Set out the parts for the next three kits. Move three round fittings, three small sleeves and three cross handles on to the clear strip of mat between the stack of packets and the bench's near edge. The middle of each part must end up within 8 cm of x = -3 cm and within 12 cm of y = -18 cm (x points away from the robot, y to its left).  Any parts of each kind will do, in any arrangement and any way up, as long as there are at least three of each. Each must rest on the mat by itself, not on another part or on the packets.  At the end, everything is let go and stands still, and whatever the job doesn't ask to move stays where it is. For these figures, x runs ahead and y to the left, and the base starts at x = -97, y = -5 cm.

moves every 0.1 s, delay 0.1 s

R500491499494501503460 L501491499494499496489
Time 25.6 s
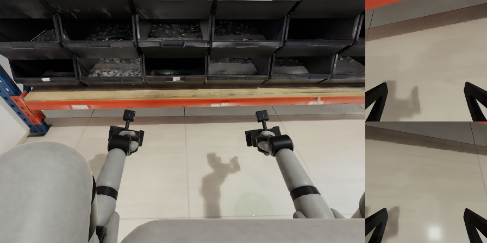C546 R589657384513565574598478502089e579603267 L442656382482565574597525501089e457603265

R498481499488501506460 L502483498487498493489
R498462505488501508472 L504465502487499491494
R499450508489501508492 L503457503488499491500
R499452504488501507500 L504458501487499491500
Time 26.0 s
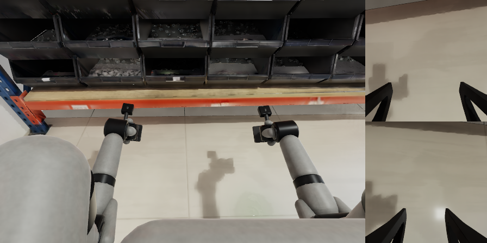C546 R589651381510579560599486502045e580600272 L444649380488578561599516500078e455600271

R497456502487501507500 L504460500486498491500
R497457502487501508500 L505458501487498491500
R497455504488502508500 L506458502487498491500
R497457503493501506500 L507460500493499494500
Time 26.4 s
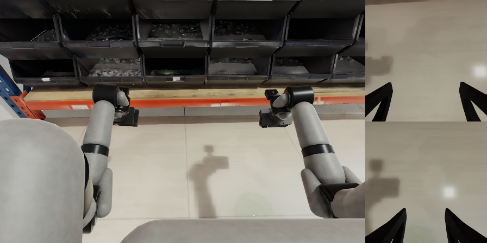C546 R590635380504591542600496501045e583591283 L445633379496590542600504501078e452592281

R495457503499499503500 L506459501
R502460499 L499461498
R506462496 L495465498501501501500
R502474498 L499474497499499501500
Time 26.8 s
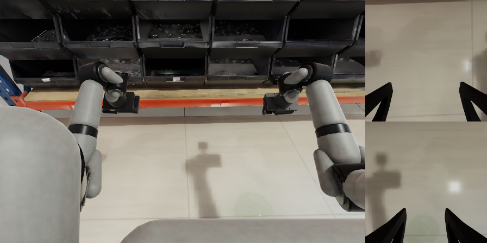C545 R588622384500592538600500499045e587584292 L449621384502591540600498498078e447585292

R501469500 L500470498500500501500
R500477500 L502476498499499501500
R500470499 L501471498500500501500
R500478499e496477496 L502478497499499501500
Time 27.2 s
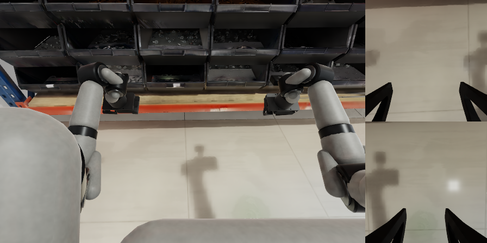C546 R583621378500593538600500501045e584582286 L444619377501591540600499500078e443584284

R500472499e495477498 L502472498500500500500
R496479498 L501479497499499501500
R495469500 L501472498500500500500
R497477500 L501479497499499501500
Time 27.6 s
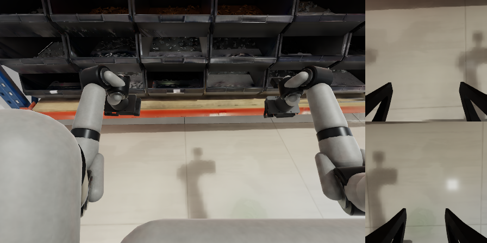C545 R588622379501593537600499500045e586582287 L449620379501592540600499499078e448584287

R497470500 L502472498501500500500
R498479499 L502479498499499501500
R498471499 L502472499500500500500
R498479499 L501479498499499501500
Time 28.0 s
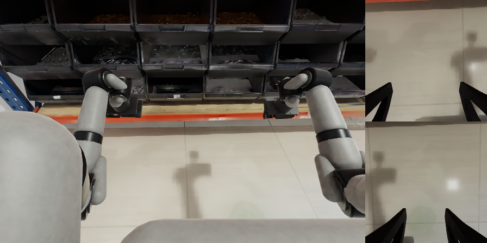C545 R586623381500593537600499501045e586583289 L449622380501592540600499500078e448586288

R498471500 L502472498501500500500
R500478499 L502479497499499501500
R499471499 L502473498500501500500
R499478499e496480497 L501478498499499500500
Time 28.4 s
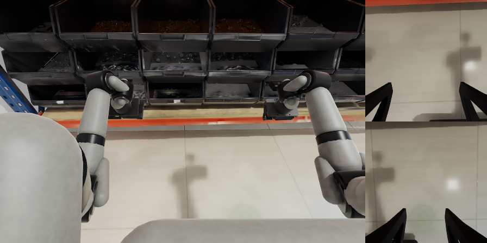C545 R586624379500593537600499500045e585584287 L450623379501592540600499500078e449587286

R498470500e495478499 L501472498501500500500
R496479498 L502480497499499500500
R496470499 L501473498500500501500
R497479499 L501479498499499501500
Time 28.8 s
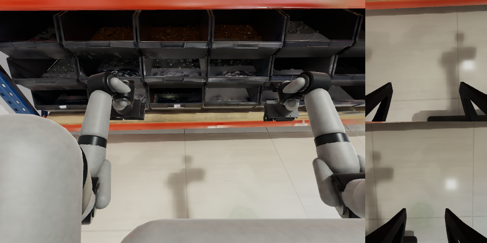C545 R586625378502593537600499499045e583584286 L450623379502592540600499499078e448587286

R497470501 L501472499501500501500
R497478500 L501479498499499501500
R497471500 L502473498500500500500
R497479499 L501479497499500500500
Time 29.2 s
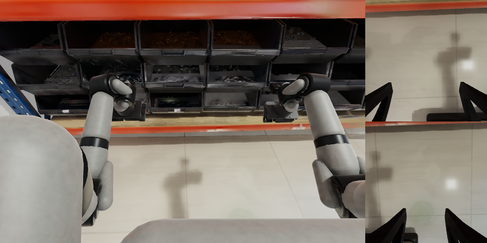C545 R592628376501593537600499499045e589588284 L457627377501592540600499499078e455591284

R497470500 L502472498500501500500
R498479499 L502479497499499501500
R498470500 L502473498500500501500
R498478499e497479497 L501479497499499501500
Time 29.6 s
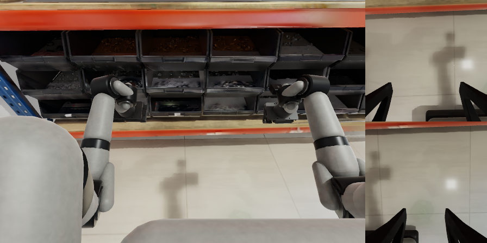C546 R587629375501593538600499500045e584588283 L453628375501592540600499499078e451591283

R498471499e496477498 L502472498501500500500
R497479498 L501479498499499501500
R497471499 L501473498500500500500
R498478500 L501479498499499501500
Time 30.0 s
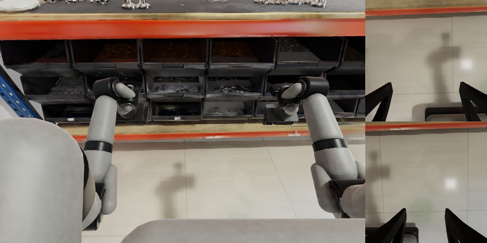C545 R587622377501593537600499499045e583582285 L455621378501592540600499499078e452585285

R498470500 L502472498501501500500
R498478500 L502479497499500501500
R498471500 L502473498500500500500
R498479499 L503479498499499500500
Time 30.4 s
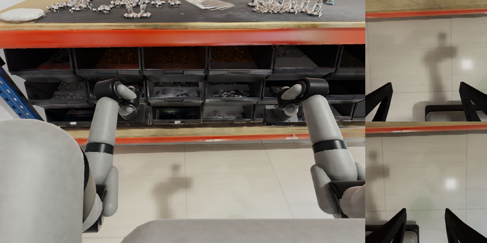C546 R588630373500593537600499501045e585589281 L456628372500591540600499501078e455592279

R498471499 L502473498500500500500
R499479499 L501479497499499501500
R499470501 L501473498501500501500
R499478500 L502479498499500501500
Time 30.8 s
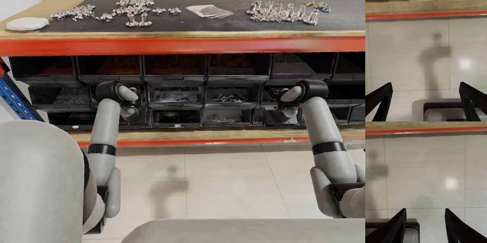C546 R585630373501593538600499499045e582589281 L455629375501592540600499499078e452593282

R499472499 L503472499500501500500
R499479498 L501480498499499501500
R499470499 L502471497
R500463498 L503465498502501500500
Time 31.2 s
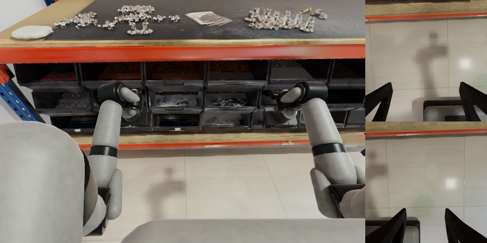C545 R587629373500593537600500500045e585587280 L458627373501591540600499500078e456591280

R500470500 L502472497499499501500
R500468499 L501471497499500501500
R499476500 L502478496497499501500
R499471499 L502472497499500500500
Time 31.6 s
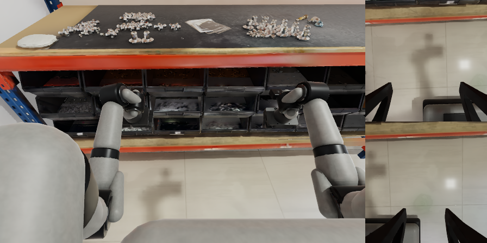C545 R588630376500593538600500500045e585589283 L460629376501591541600499499078e457594283

R499479499 L501478497498499501500
R500472498 L503471497
R500464497500493498500 L504465497500506503500
R499472498501493498500 L502472497499505503500
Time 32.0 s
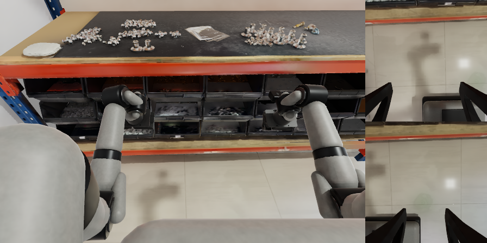C546 R593634371501593538600499500045e590592278 L466633372502592540600499497078e461596280

R499468500501491497500e517463496 L499469497498507505500
R498460501501487496500 L499462497499512507500
R500452500501484494500 L501455497499515507500
R504446503502484493500 L499452499500514507500
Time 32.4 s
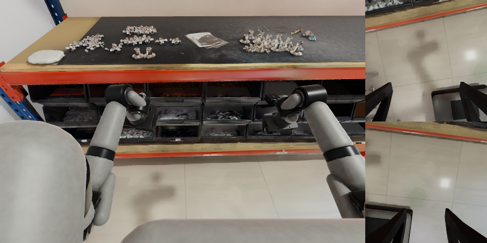C546 R585631367499594535598494518045e593585276 L461629367500593538599506484078e449590276

R502447502502484494500 L502452499500515506500
R499453501501484494500 L499455499501514508500
R500457499501484494500 L497458499501514508500
R499455499501484495500 L501457498500515507500
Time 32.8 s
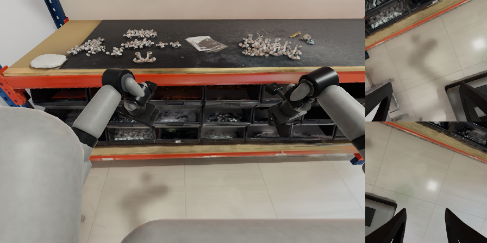C546 R587622370501593536592485537045e604573279 L464621371501593537591514462078e436580285

R501451501501484494500 L501455500500515506500
R500453500501484494500e519435500 L501456500500514506500
R500454500501484494500e514436497 L501456500501514507500
R502452500501485494500 L502455501502515507500
